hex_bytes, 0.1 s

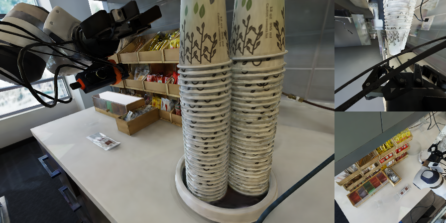R -30 -57 333, 85 -22 -47, 48 -1 88, 67. Camera 331, -4 38 92, 99 11 0

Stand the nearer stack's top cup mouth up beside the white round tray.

8047EE81E7F87CB7FE3C2
